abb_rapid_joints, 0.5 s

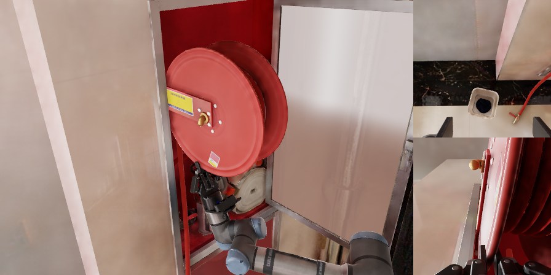R joints -59 -85 -93 -114 -81 -211, 556 -155 1447, 39 5 92, 1 -100 6, 11. L joints -45 -52 -112 -87 71 43, 366 344 1039, 45 -1 -89, -2 -100 0, 87. Camera -286 477 2069, 70 -56 -44, -64 -77 -4
T_ROB_R: MoveAbsJ [-58.5,-85.1,-92.7,-113.6,-81.0,-210.6], vmax, fine, tool0;
T_ROB_R: g_MoveTo 11.1;
T_ROB_L: MoveAbsJ [-44.9,-52.3,-111.5,-86.7,71.0,42.6], vmax, fine, tool0;
T_ROB_L: g_MoveTo 87.4;

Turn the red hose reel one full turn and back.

T_ROB_R: MoveAbsJ [-56.1,-80.4,-97.4,-113.8,-79.3,-213.1], vmax, fine, tool0;
T_ROB_R: g_MoveTo 8.6;
